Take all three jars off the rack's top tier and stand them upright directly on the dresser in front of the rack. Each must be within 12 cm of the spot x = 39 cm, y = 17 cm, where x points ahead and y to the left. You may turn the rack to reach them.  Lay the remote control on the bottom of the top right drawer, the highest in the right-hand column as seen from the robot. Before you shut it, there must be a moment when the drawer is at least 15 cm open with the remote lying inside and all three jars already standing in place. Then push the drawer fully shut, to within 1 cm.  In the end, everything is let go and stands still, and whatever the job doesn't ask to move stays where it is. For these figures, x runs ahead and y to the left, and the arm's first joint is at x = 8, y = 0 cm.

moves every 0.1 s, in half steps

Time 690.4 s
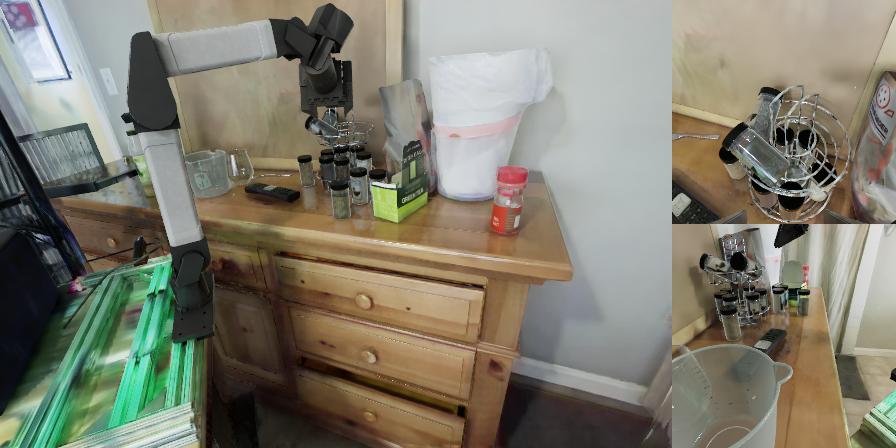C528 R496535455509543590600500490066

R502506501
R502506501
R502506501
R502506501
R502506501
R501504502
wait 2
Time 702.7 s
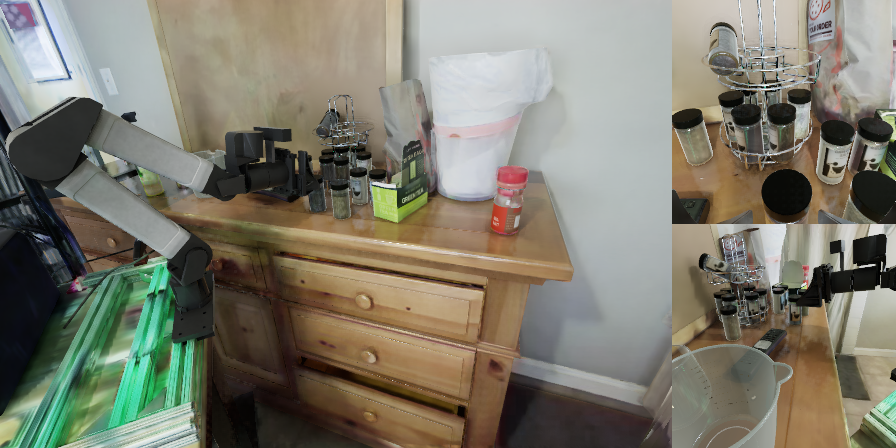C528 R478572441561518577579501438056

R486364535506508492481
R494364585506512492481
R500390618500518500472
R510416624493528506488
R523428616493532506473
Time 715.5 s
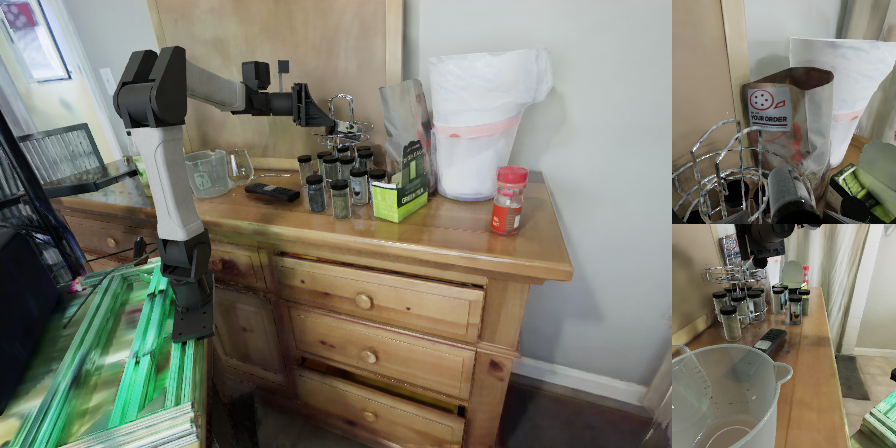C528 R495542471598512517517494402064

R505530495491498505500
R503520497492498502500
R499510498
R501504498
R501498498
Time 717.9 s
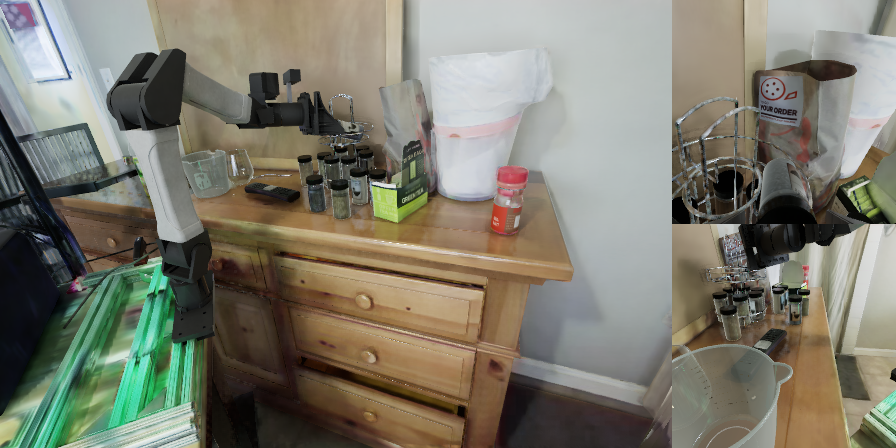C528 R500547469594511532533487407069

R497492503
R497492503
R499492502
R499494502
R498494501
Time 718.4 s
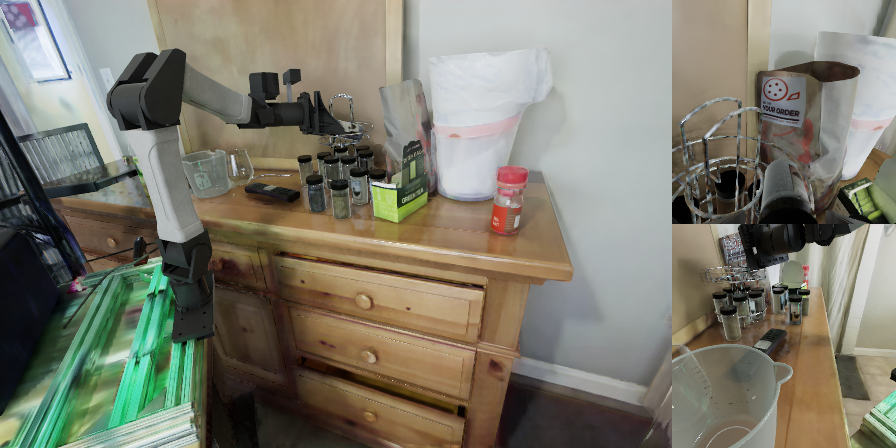C528 R500547469594511533534486407069

R498494501
R498494499
R499494498
R499494498
R499494498
R499494498
R499494498
R499496498
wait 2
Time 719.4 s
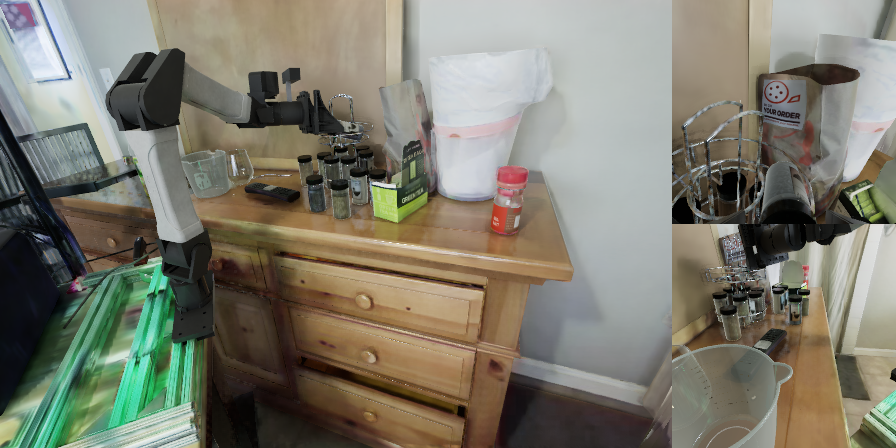C528 R500546469594510534535487407069

hold
hold
R500502500501500502460
R500502500500500500460
R500500500500500500475
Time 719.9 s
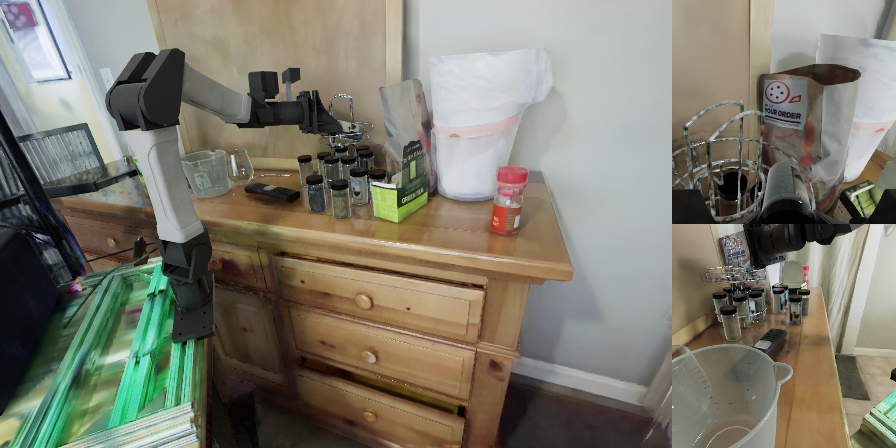C528 R500546469593510534535487407042

R499502498500502500487
R500500500500502500488
R500500500500502500488
R497482495
R494462491
R491440488
R492420492
R484408488510504499490
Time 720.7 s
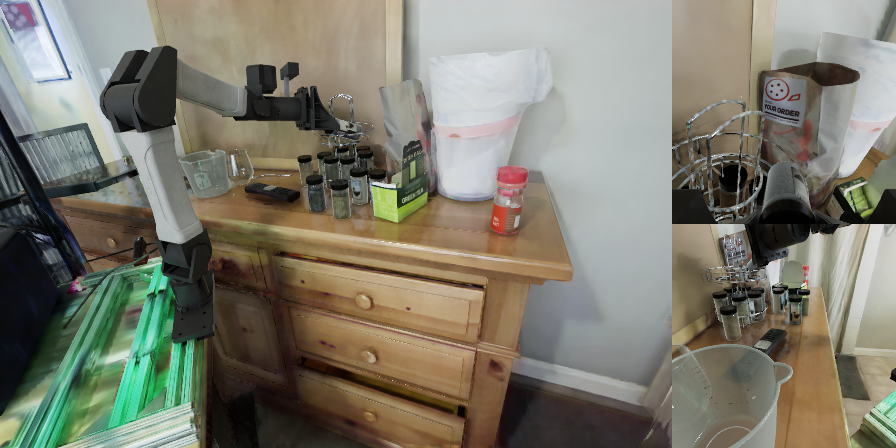C528 R498544468593515534537483408042

R478398479514506498490
R448410462519512507490
R423430450521518515490
R400458450521522532490
R396472451523528541490
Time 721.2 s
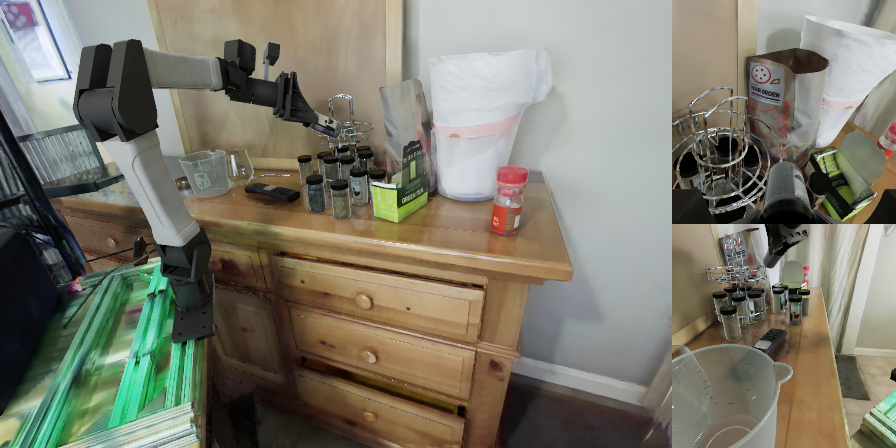C528 R483538455591532525533480408042

R414486463528532552490
R428496480532536558490
R443518505530534566490
R445550521521528573490
R450572524515524581490
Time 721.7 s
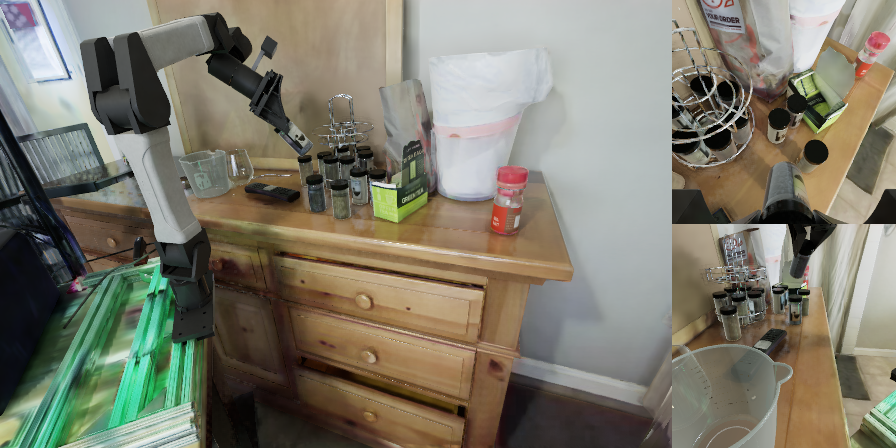C528 R469541444574567508519490402042

R451578519510520584490
R459588523508518583490
R463598524504514584490
R470600527504508569490
R473600522502504555490
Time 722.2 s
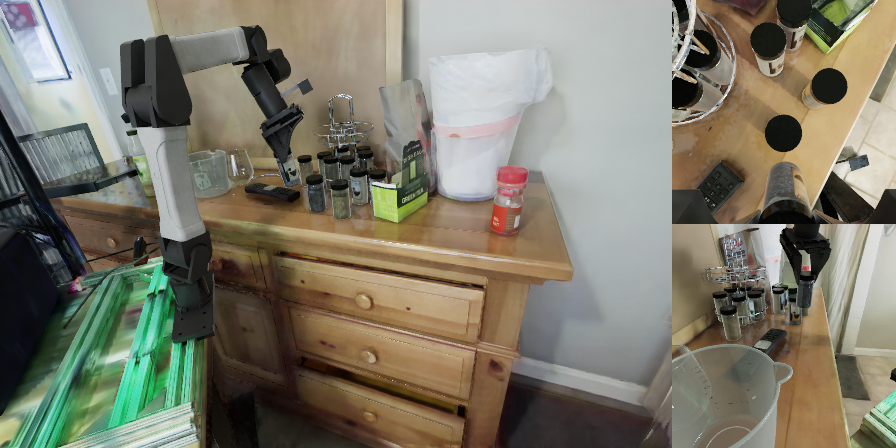C528 R465559443537593501508498400042

R476590519501500535490
R481582515500498523490
R489556511497498513490
R493532506496498509490
R498514507498500507490
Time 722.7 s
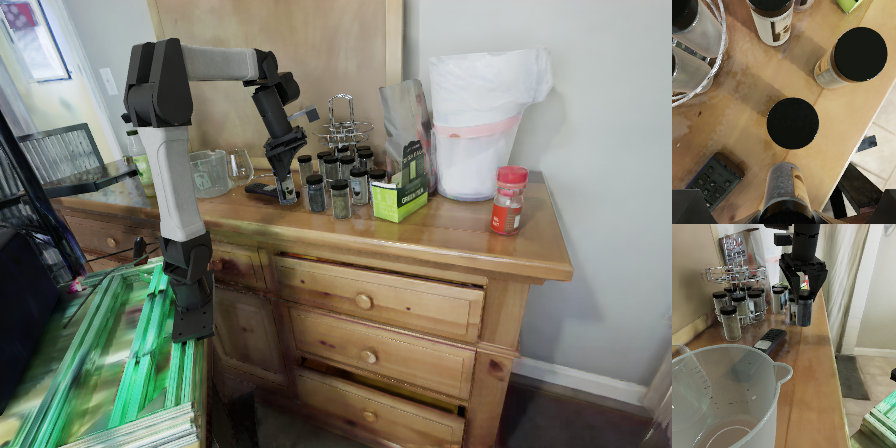C528 R462569445527596501508499400042

R500514506
R500514506
R500514506
R500512506
R502508506
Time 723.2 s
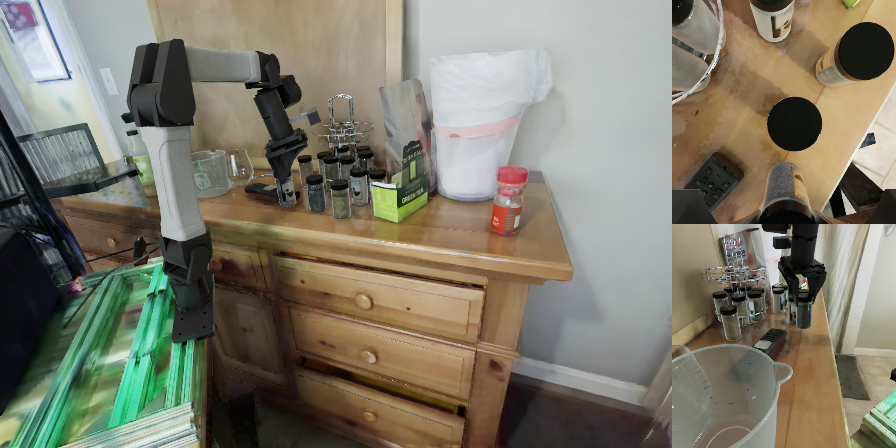C528 R462571445525597500508498400042

R501502504
R503498503
R503496503
R503496503
R503496503
R503496503
R501496502
R501496504
R501496502
hold
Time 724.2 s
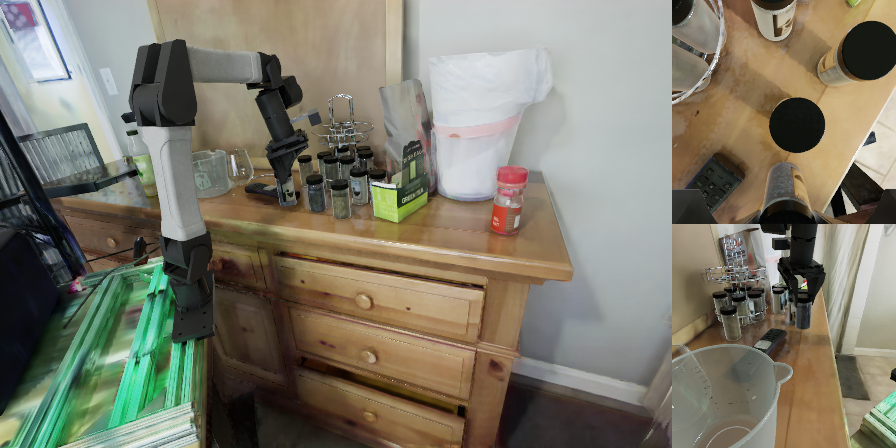C528 R462571445525597500508498400042

hold
hold
R498510501501498504490
R498522501501498510490
R498528499499498513490
R495534491495498512490
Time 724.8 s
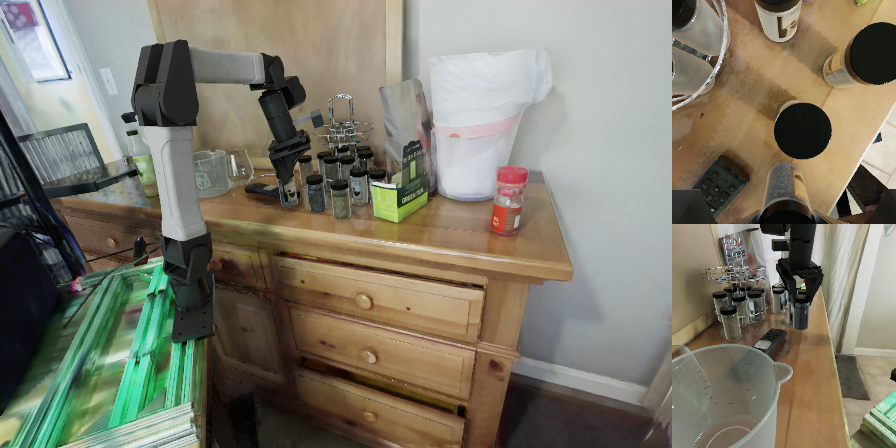C528 R463572447523597503507501400042

R491534490494498508490
R491534488493498506490
R490530486493498506490
R490524486493498506490
R490520486493498506490
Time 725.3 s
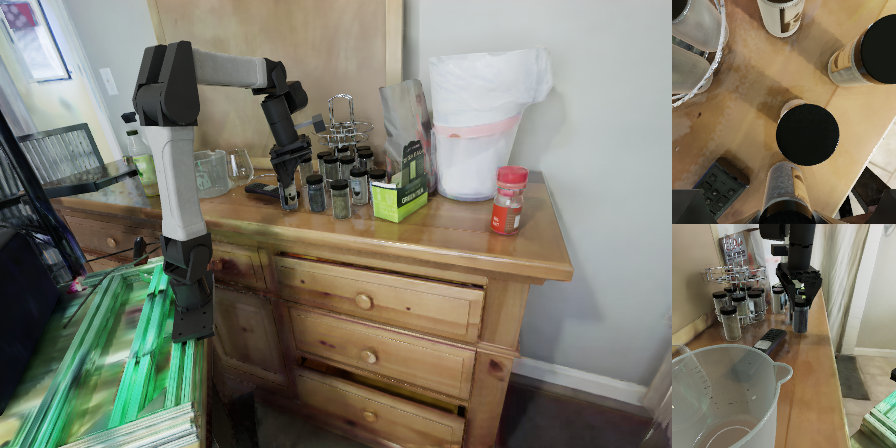C528 R463574447521598503508501400042

R493520488493498504490
R493520488493498504490
R492520486493498504490
R495516489495500503490
R496508493
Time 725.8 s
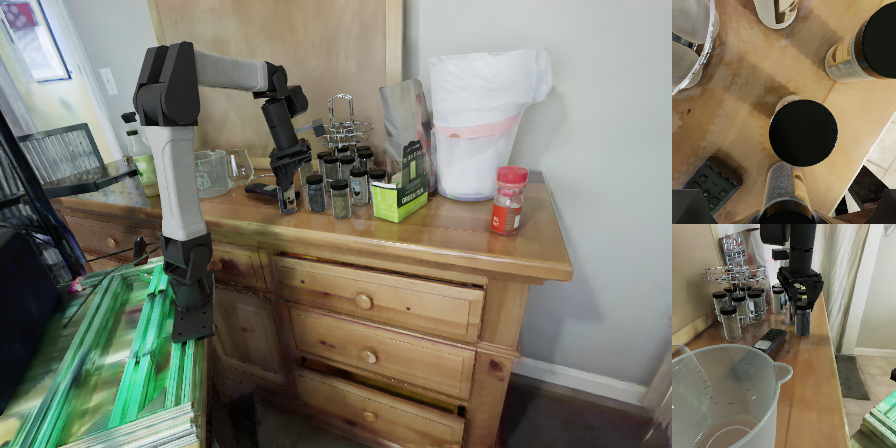C528 R462576446520598501508499400042

R499502496
hold
hold
R499502498500500500520
R499502498500500500520
R499500498500500500515
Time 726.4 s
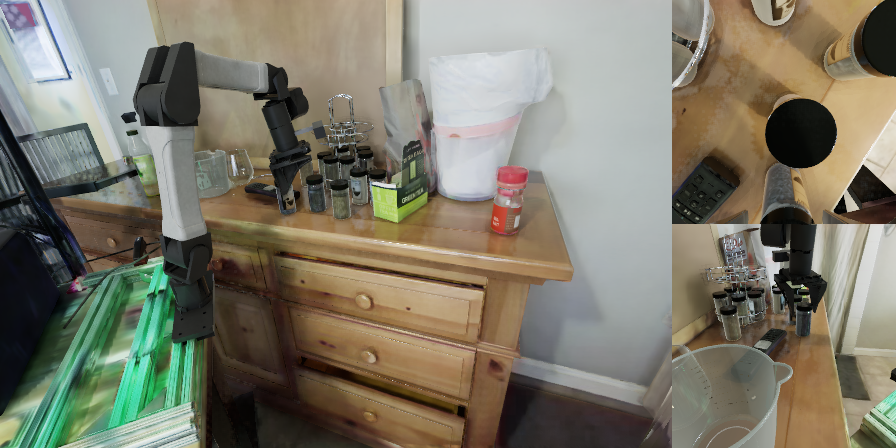C528 R462577445519598500508498400062

R501496502
R501496502
R501496502
R501496502
R502472501502498493500
R502450501503496487500
R506418500505494478500
R512390499508490467500
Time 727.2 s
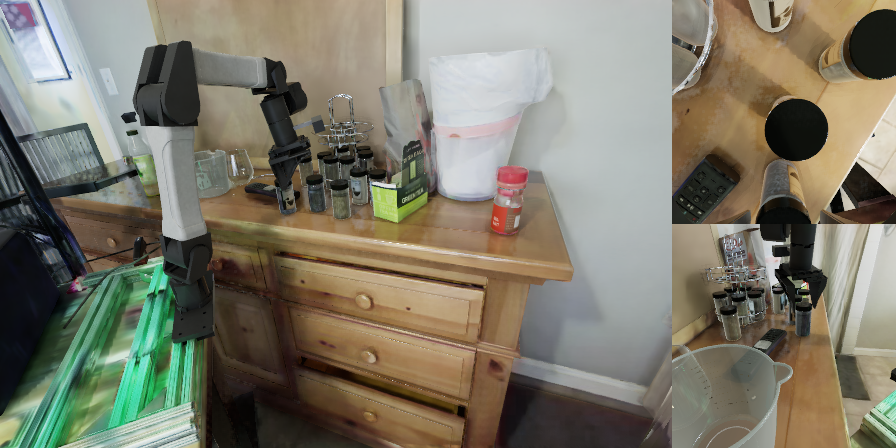C528 R462572445522598499509497400059

R526404472516480459500
R539426444523472453500
R553464397523458448500
R564494361517450446500
R564510342512440443500
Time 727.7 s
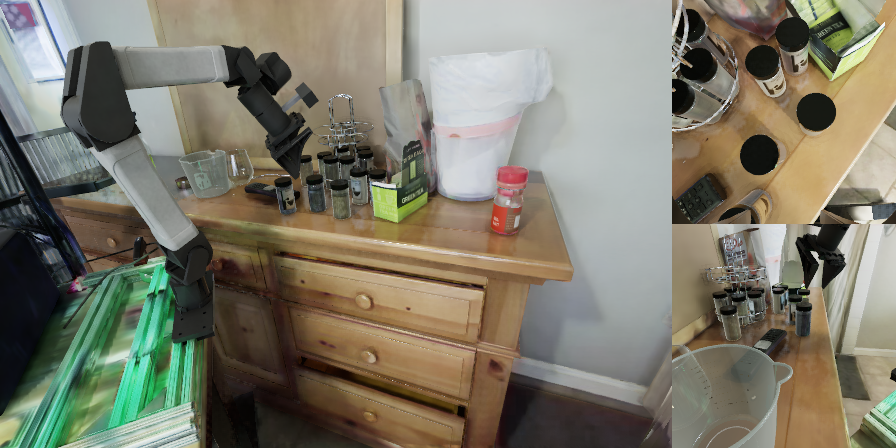C528 R474562430552581526526513404059

R554514347510430444500
R547520359510422444500
R541524375512412443500
R535550406515408446500
R532568434519404445500
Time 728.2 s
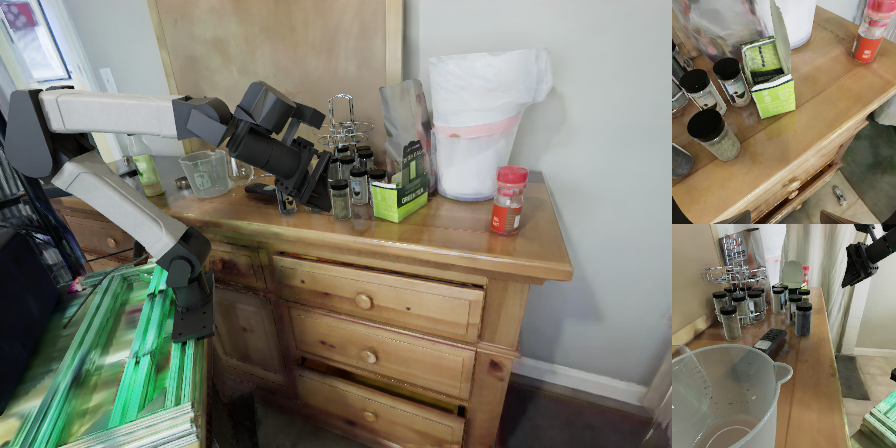C528 R490569394566556549556507417059

R522598480520414457500
R518618506519428464500
R511630524518444473500
R506640523514460482500
R504646522512472491500
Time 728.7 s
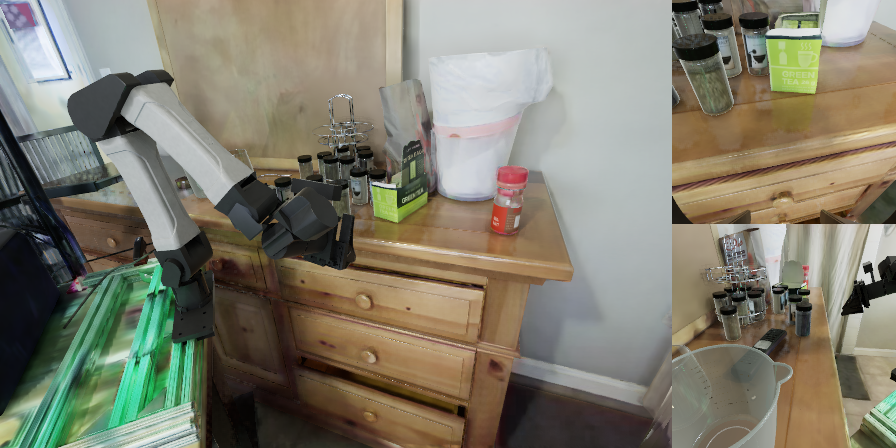C528 R497597391553539576582500443059

R505650517509478495500
R504652514510480499500
R505654509509482502500
R510640508508484498505
R527620501506486490505
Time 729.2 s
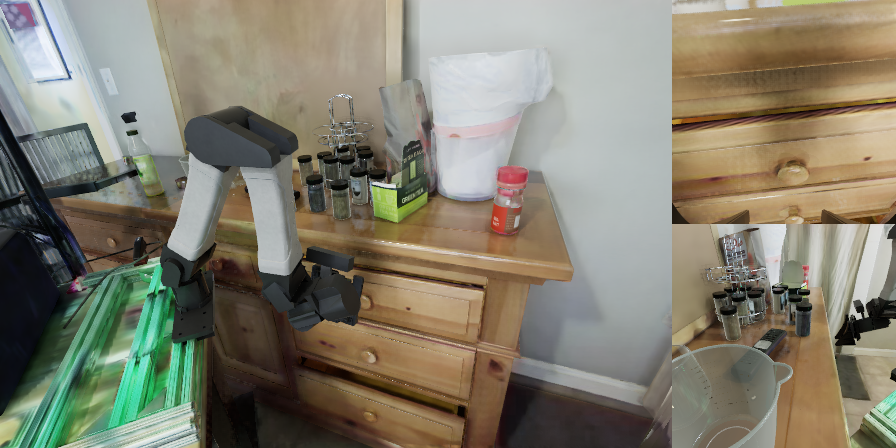C528 R497631393543535583588505453063

R529580499503490489500
R520552499502492491500
R515520500500494494500
R514508498500496494500
R510504499
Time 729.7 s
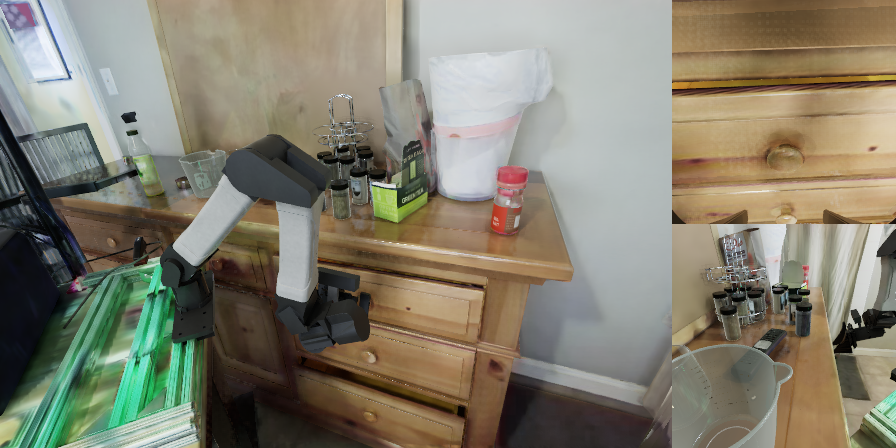C528 R500639393541532585590502456064

R506504500
R504506501
R504506499
R504506499
R502502499
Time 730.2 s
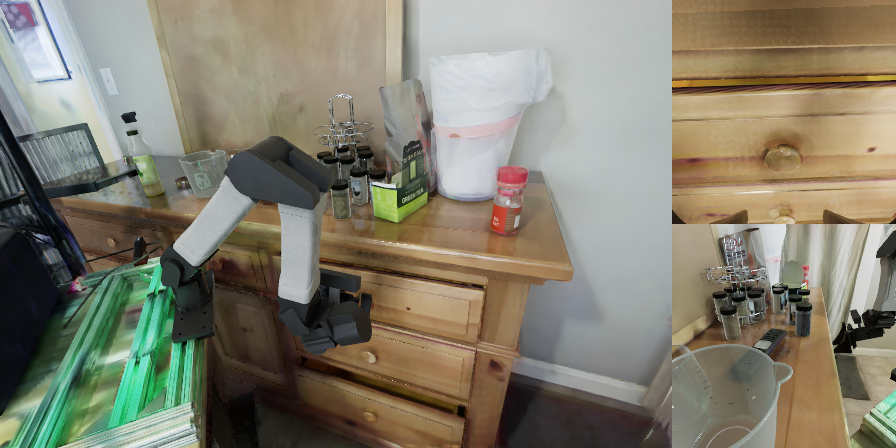C528 R501640393541532586590501457064

hold
hold
hold
R509502525
R519504549
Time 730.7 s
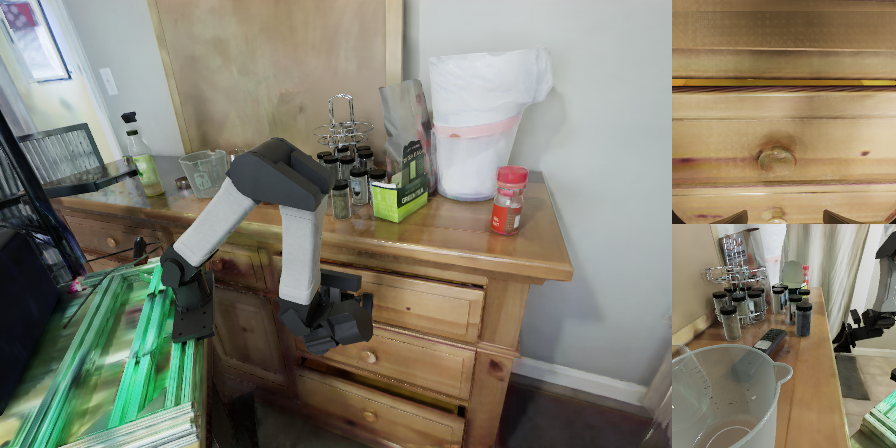C528 R504639394542530585590495457064

R514508567503502510500
R497516575504504524500
R495518557505508526500
R500516546502510522500
R503512536501510520500
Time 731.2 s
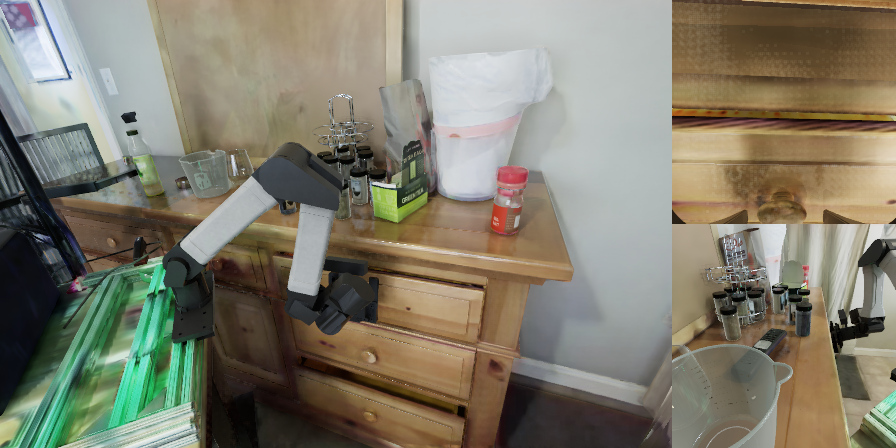C528 R507640406540530587591497459064

R507510533500508515500
R510506520501508510500
R507504511500506506500
R506504509499504504500
R506502509
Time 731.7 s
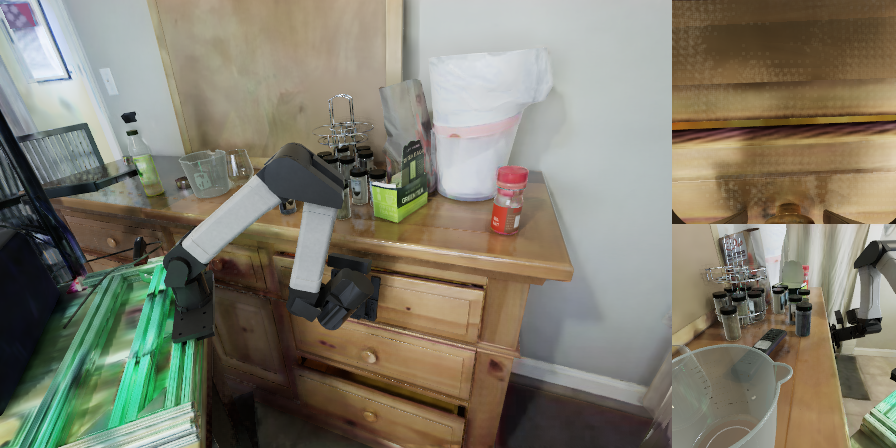C528 R507641409541531586590502457064

R508502508
R508502508
R508502508
R508502508
R508502508498502499460
R508502508498502499460
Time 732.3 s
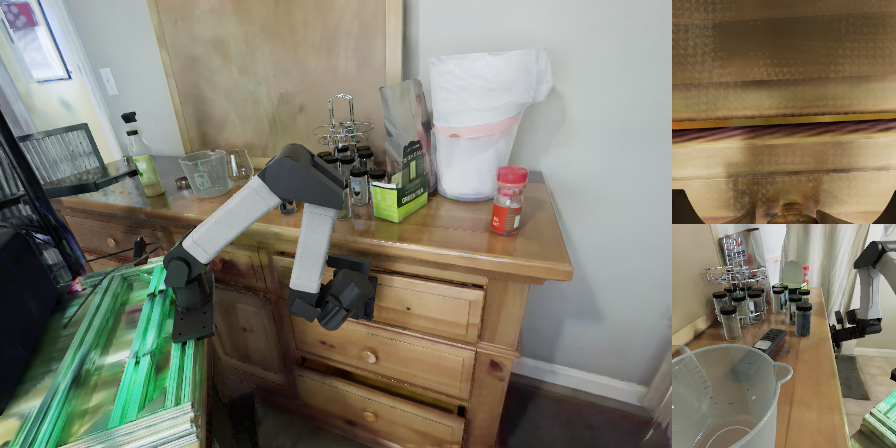C528 R507641409541531586590502457045

R512500507496504499470
R503498510498502501481
R505498509498502501481
R505500509498502501481
R494498487495502503490
R482498465493502504490
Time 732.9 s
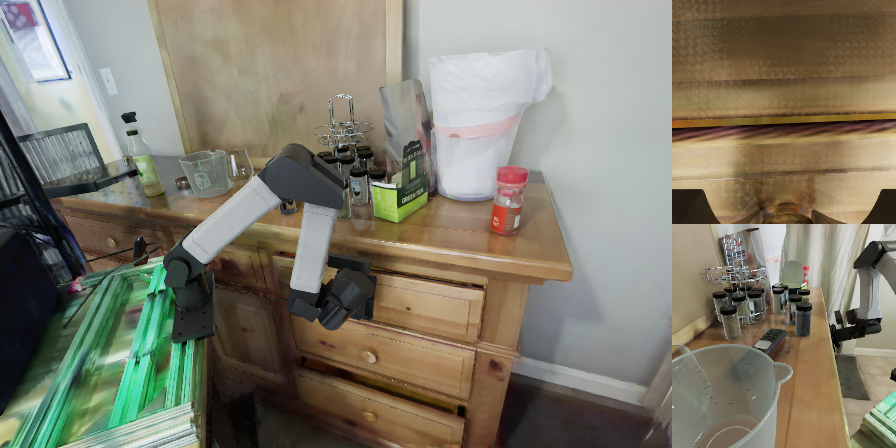C528 R507641408541532585590502456040

R474496441489504505490
R462496421488504503490
R457494402486506502490
R456492396484508502490
R453492384480512503490
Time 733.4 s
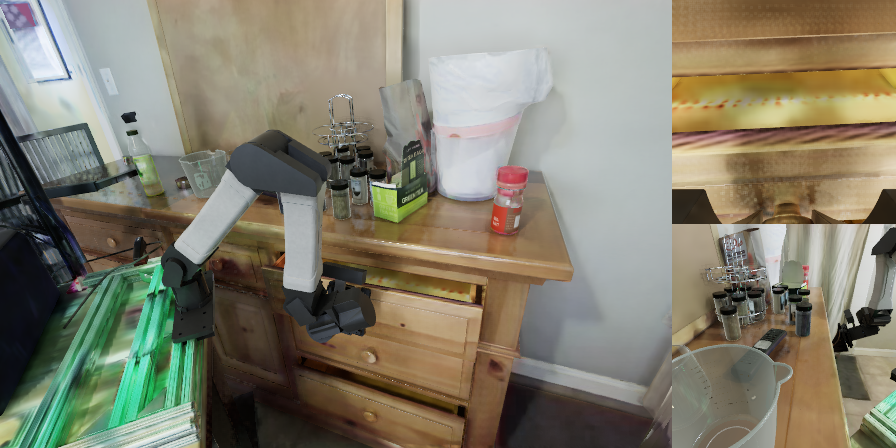C528 R500641394539542582590503456039

R448494375478512504490
R446494367476514504490
R446494365474512503490
R447494369472510503490
R443494372470510504490
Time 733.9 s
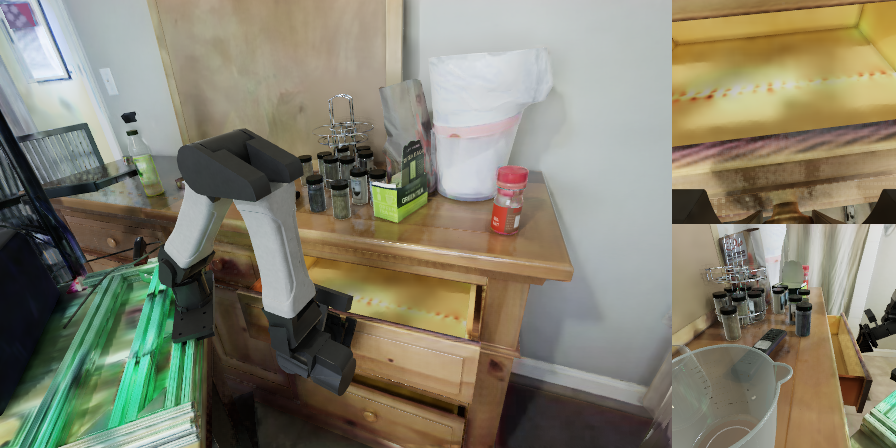C528 R490642370540554574586505450039

R453494393474508503490
R463494415478506502490
R476494448484504500490
R485492469489502499490
R488492476492502500490
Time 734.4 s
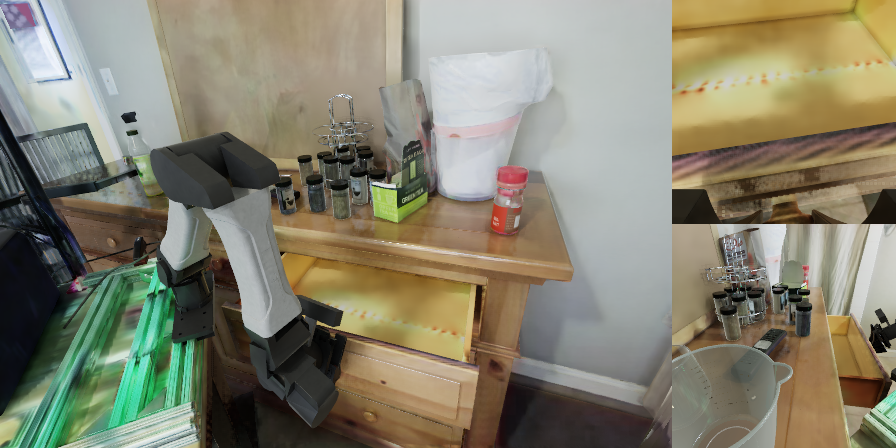C528 R485642359541559569585503447039

R490492478492502500490
R490492480492502500490
R491492482492502500490
R492492484494502500490
R492492486493502498490
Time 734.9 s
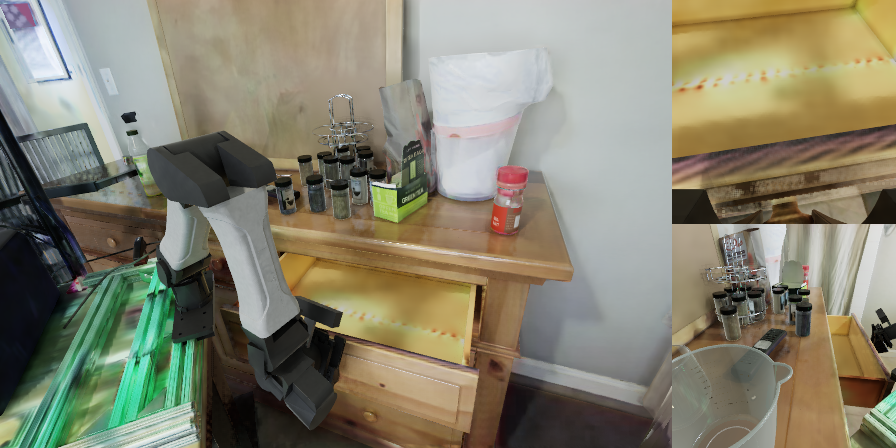C528 R485642358541562568585503447039

R495492491
R497492495
R498492499
R498492499
R498492499501502496523
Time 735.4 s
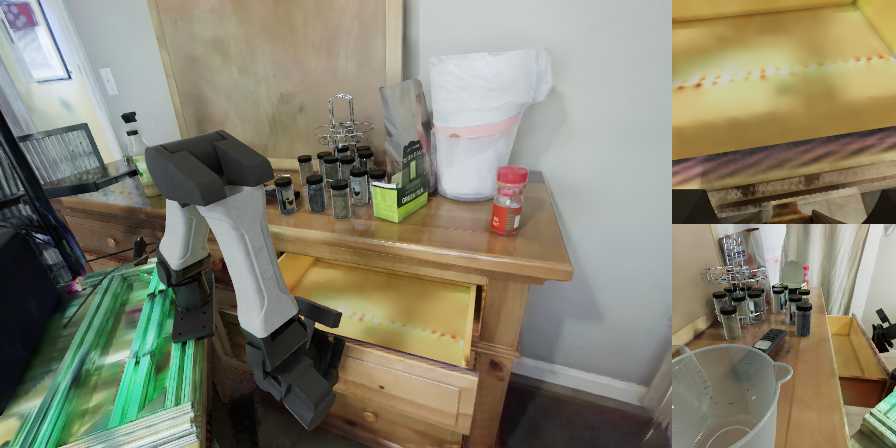C528 R484642357541563567584502446040

R498492499501502496523
R498492501501500498519
R503494505
R503496505
R505496505
